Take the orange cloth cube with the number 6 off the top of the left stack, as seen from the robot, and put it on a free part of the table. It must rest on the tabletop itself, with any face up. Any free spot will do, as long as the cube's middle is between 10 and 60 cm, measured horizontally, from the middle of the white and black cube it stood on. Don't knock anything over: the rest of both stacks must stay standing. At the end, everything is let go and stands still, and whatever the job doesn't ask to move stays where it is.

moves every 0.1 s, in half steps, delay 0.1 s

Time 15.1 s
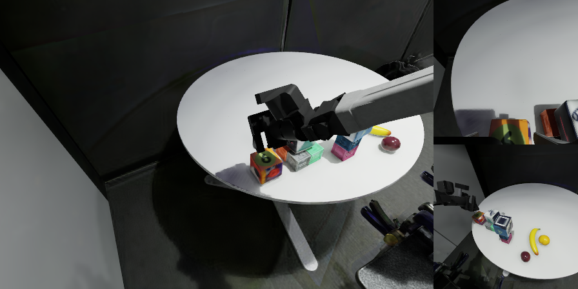C545 R526629371469561573593503537073

R500494500
R500506497
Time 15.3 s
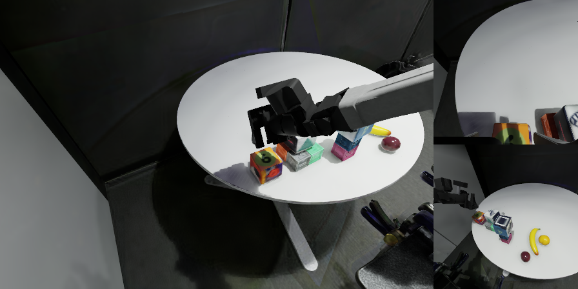C545 R526627371468560574593503537073

R502510499
R502508499
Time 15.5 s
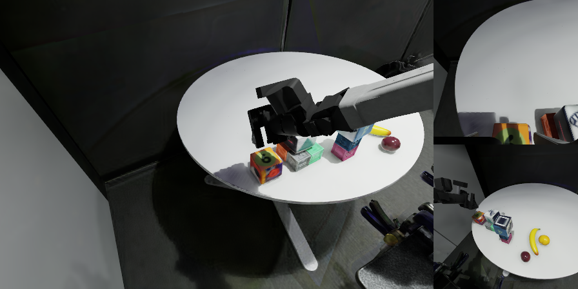C545 R526627371468560574593503537073

R500508497
R500508497
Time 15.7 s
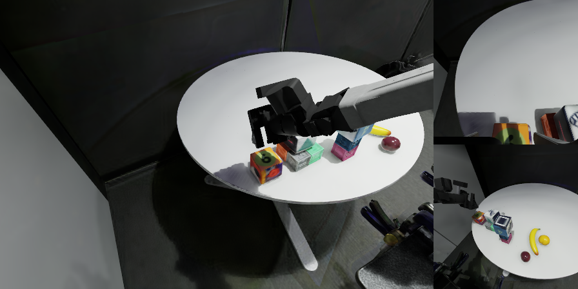C545 R526627371468560574593503537073

R500506500
R500506500
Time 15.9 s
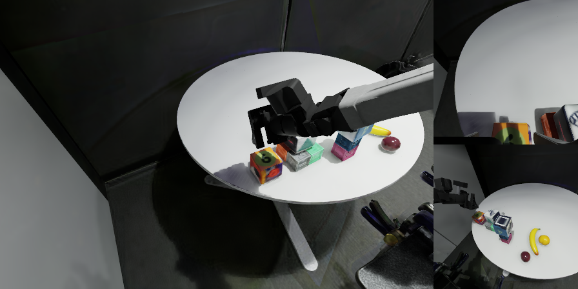C545 R526627371468560573593503537073

R500506500
R500506500
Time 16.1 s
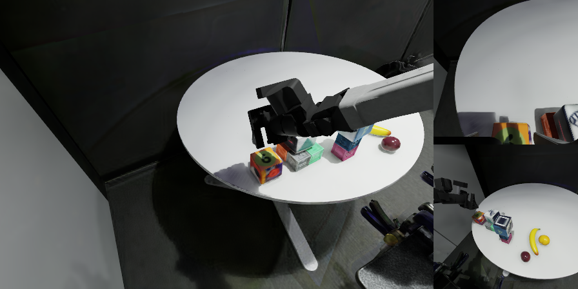C545 R526627371468560573593503537073

R500506500
R500504500
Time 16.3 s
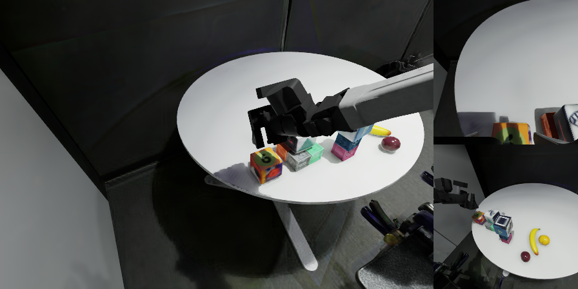C545 R526627371468560573593503537073

R500504500
R500504500
